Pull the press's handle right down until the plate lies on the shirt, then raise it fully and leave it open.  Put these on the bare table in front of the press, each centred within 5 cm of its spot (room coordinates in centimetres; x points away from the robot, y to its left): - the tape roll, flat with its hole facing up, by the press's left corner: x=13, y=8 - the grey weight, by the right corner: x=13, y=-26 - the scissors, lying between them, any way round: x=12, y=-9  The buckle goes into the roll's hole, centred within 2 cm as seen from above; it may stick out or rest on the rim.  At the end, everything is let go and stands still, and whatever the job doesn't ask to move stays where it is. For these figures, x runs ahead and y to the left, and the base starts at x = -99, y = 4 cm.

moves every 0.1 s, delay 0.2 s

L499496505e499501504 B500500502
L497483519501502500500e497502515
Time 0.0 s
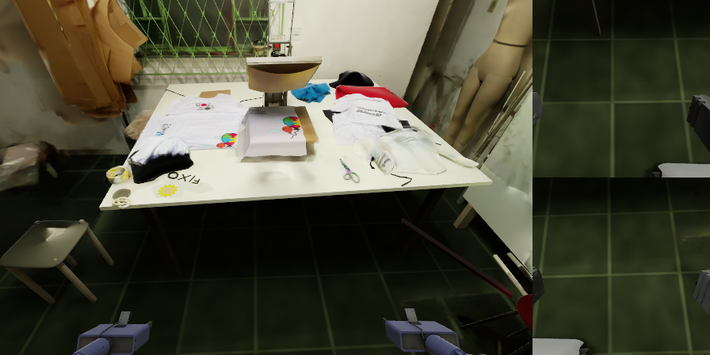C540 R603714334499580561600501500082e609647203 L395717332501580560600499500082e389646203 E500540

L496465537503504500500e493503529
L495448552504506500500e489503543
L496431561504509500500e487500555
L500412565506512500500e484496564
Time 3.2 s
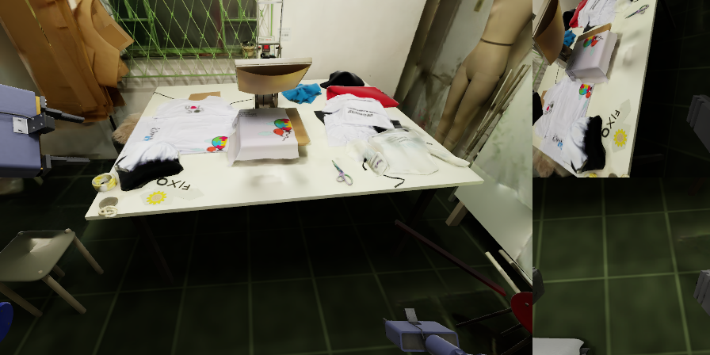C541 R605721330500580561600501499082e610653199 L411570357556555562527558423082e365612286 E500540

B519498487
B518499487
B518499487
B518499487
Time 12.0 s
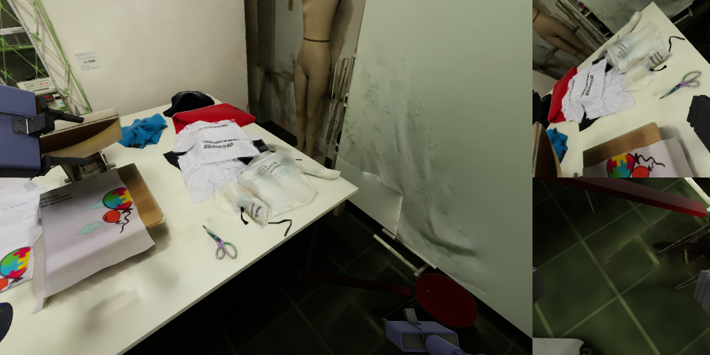C540 R606717334499580561600501500082e611649202 L412566361556555562527558423082e366608289 E500540

B519499487
B519499487
B519499487
B519499487
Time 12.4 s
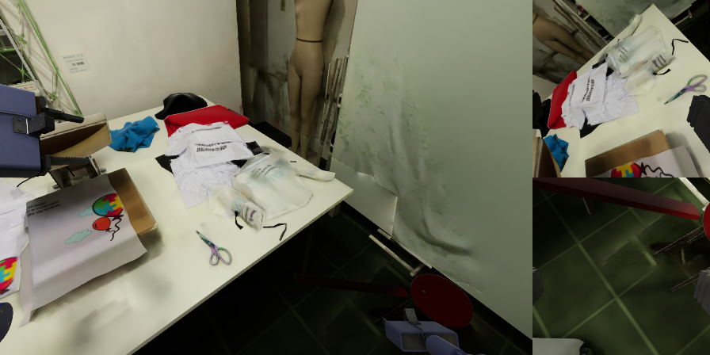C540 R599721332500580561600501498082e602654201 L406570362557555561526558423082e359612291 E500540

B519499487
B519499487
B514499491
B509499494
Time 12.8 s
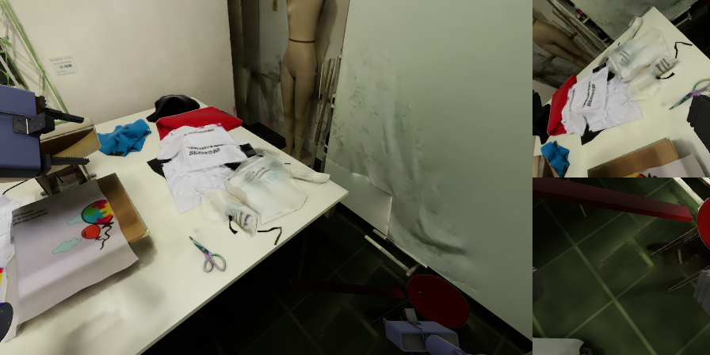C540 R605718331500580561600501498082e608650199 L411567360557555561526558423082e364609289 E500540

hold
hold
hold
hold
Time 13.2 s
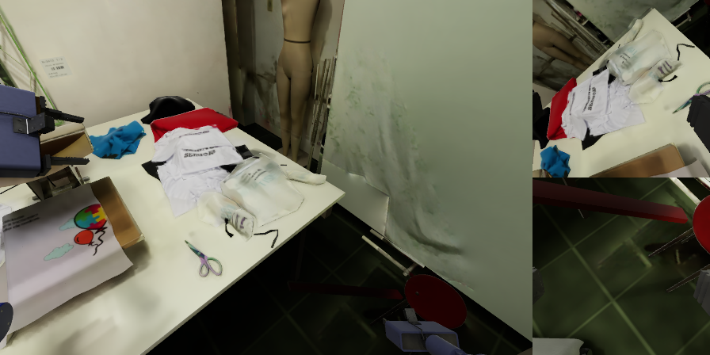C540 R606716331500580561600501498082e610649199 L412565360557555561526558423082e366607289 E504538

hold
E740456
E740456
E693485
E623499
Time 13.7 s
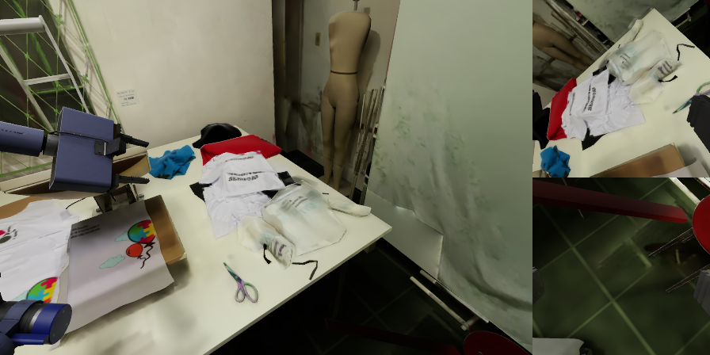C534 R620715313509580560599501483082e603647182 L432564371565555552514558420082e376606308 E524533

E551499
E510499
hold
hold
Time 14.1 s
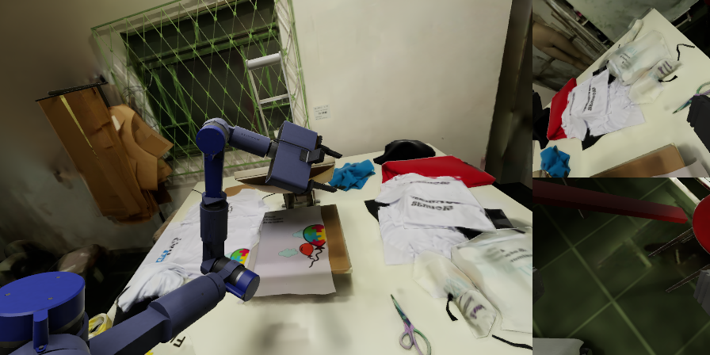C525 R643723227544580542568501427082e551655133 L529572386583555502463558428082e446614371 E548531

L501497502e500496503
L506489510504499502500e501485509
L510479521508496504500e502470517
L512467531511493505500e501456523
L510457542513491506500e499444525
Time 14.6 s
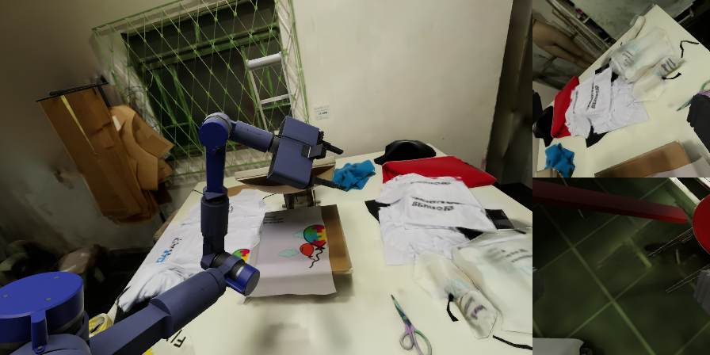C525 R643723227544580542568501427082e551655133 L532566393581558509463562431082e446603376 E548531

L504448552515488506500e496436524
L494440561516484506500e490430521
L481433568516481506500e485427517
L467428570515479505500e481428511
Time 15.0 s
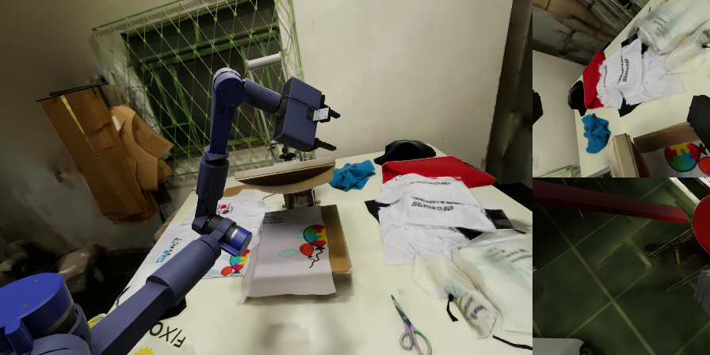C525 R643723227544580542568501427082e551655133 L534547413572561534468572438082e444581384 E548531

L454425568514478503500e477433506
L444427564512478501500e474441501
L439434555510479500500e474450498
L441445543508482500500e477460496
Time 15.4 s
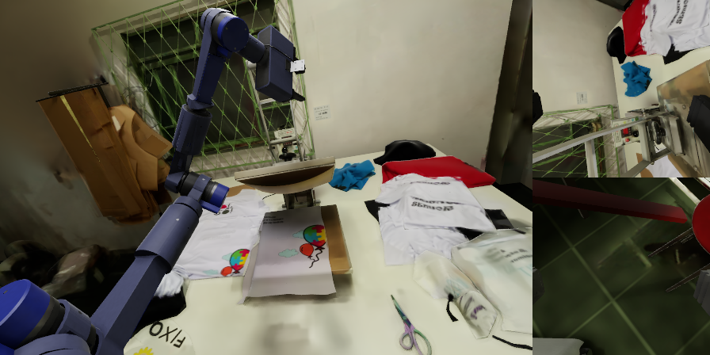C525 R643723227544580542568501427082e551655133 L513514446549553569485583447082e435552387 E548531

L451460530505487499500e482472496
L470476517503492499500e489485497
L489491506501497500500e496494499
L498498500
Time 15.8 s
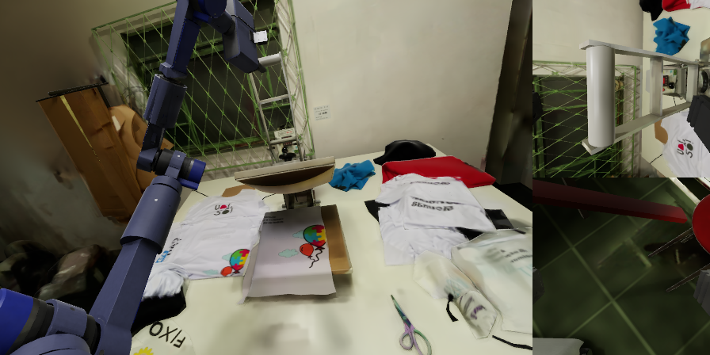C525 R643723227544580542568501427082e551655133 L496499457536548580494587451082e428541387 E548531

hold
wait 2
L499501506500500500495
L497502512500500500495
L498502508500500500491
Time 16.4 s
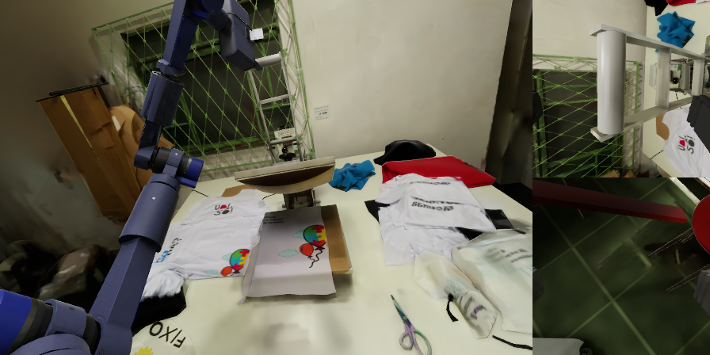C525 R643723227544580542568501427082e551655133 L496499458536548580494587451080e428539386 E548531

L499503508500500500491
L499503512500500500491
L499502507500500500491
L500503507500500500491
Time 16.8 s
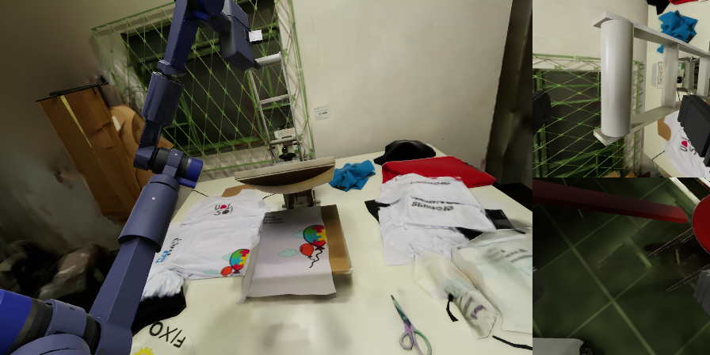C525 R643723227544580542568501427082e551655133 L495500463536548580494587451067e427540386 E548531

L501505511500500500491
L501504507500500500491
L502504507500500500491
L504506510500500500494
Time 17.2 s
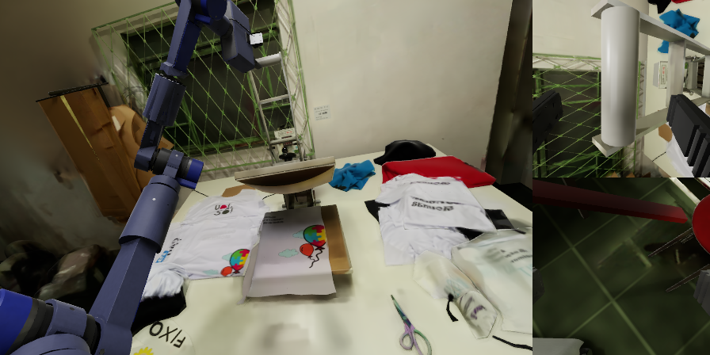C525 R643723227544580542568501427082e551655133 L495502466536548580494587451054e428540387 E548531

L503505507
L503505507
L504506510
L503504506
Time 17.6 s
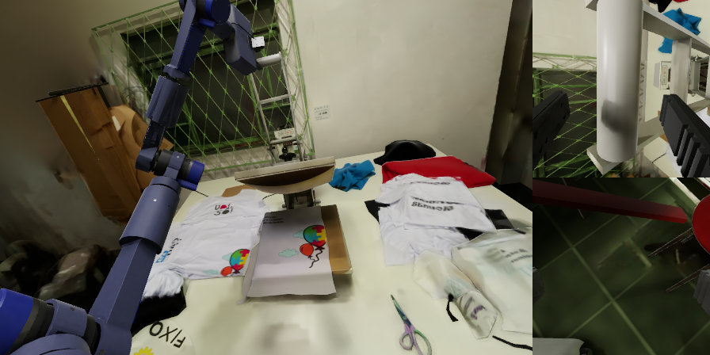C525 R643723227544580542568501427082e551655133 L496503469536548580495587451051e428541387 E548531

L503504506
L504506510
L503504507
L503504506
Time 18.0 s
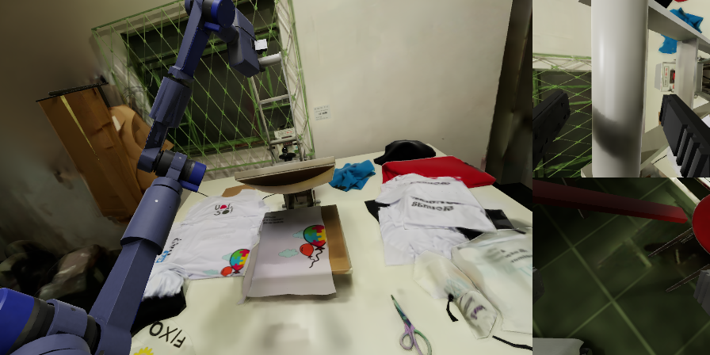C525 R643723227544580542568501427082e551655133 L498506473536548580495587451051e429542387 E548531

L505506509
L503505507
L501502502500500500495
L500500500500500500495
